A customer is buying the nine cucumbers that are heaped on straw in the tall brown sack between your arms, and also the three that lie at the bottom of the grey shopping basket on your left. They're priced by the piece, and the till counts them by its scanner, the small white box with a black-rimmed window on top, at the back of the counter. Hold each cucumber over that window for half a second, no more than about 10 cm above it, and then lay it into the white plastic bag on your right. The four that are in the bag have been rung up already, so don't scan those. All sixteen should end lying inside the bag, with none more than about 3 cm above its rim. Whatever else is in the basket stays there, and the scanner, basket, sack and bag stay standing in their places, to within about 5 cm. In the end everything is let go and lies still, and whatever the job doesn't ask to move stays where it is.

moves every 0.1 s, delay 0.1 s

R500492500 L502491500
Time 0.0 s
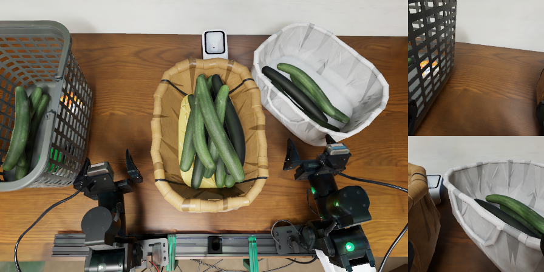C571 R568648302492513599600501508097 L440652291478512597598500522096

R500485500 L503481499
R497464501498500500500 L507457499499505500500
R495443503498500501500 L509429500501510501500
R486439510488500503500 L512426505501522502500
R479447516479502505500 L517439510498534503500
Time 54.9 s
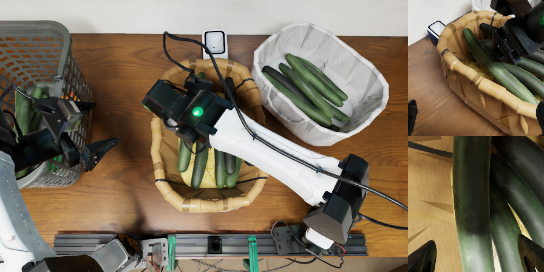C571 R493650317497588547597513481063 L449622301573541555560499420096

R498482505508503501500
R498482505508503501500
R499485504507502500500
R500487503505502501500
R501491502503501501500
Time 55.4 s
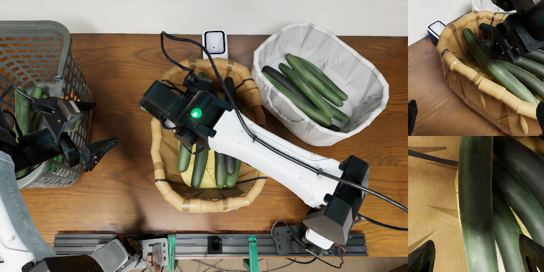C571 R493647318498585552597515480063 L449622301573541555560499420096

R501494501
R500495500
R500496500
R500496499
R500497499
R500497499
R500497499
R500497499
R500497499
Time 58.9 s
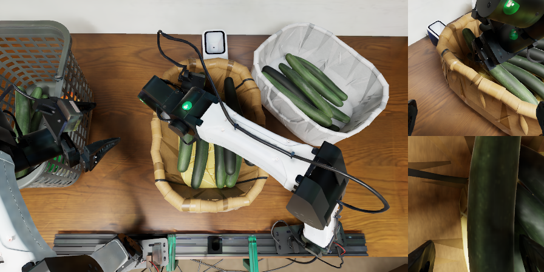C571 R491659327502585553598510481063 L449622301573541555560499420096

R505513503498501496477
R503504502500501499489
hold
R501502501
hold
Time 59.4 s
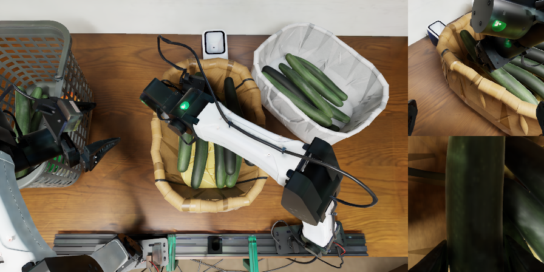C571 R491661327504585552598507480041 L449622301573541555560499420096

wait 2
R501501501500500499460
R501501500500500499460
R501501500500500500466
R501501500500500500466
R501501500500500500466
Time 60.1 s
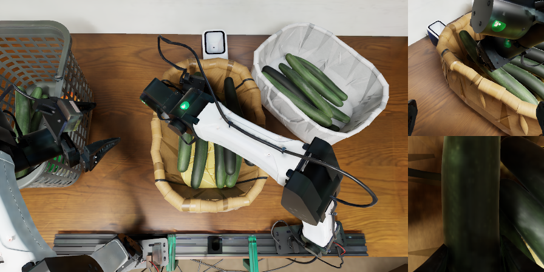C571 R492662327504585552598507480035 L449622301573541555560499420096

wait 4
R501491499499499502490
R500482499497499504490
R499457498494496511490
R497432499492494518490
R493410505495488521490
R487393509499482522490
R490406520507472512490
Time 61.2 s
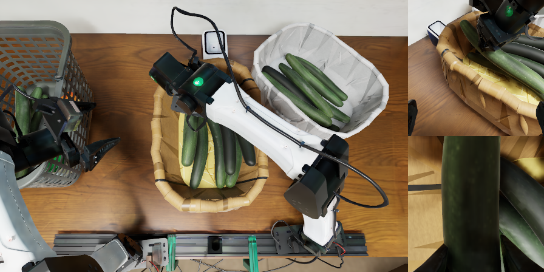C571 R496644330494591542597514483035 L449622301573541555560499420096

R493432530514465501490
R497469532516463488490
R500486531517462481490
R500484531521462480490
R502475532524463480490
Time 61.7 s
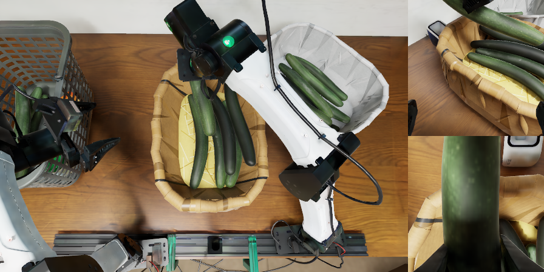C571 R495631347482583553597505523035 L449622301573541555560499420096

R507477528524464477490
R509474527525465476490
R510471526526465476490
R510463524527465477490
R510456523528465478490
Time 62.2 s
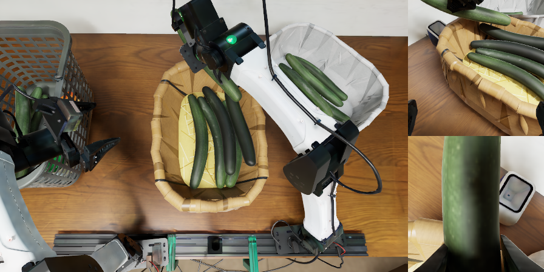C571 R497636362481574565579472554035 L449622301573541555560499420096

R508450522528464479490
R505449521528463479490
R502450522528462479490
R500457524527461480490
R498465528527460479490
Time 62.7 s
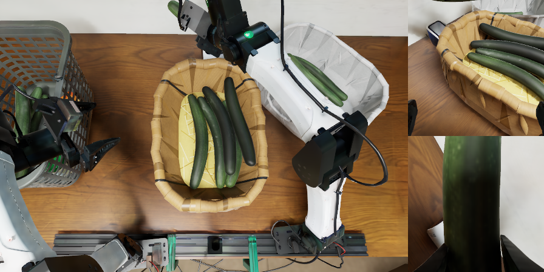C571 R503632378473559576542436564035 L449622301573541555560499420096

R494486532523462481490
R490502536521464483490
R485517529514470490490
R482521522510475497490
R479519515507481503490
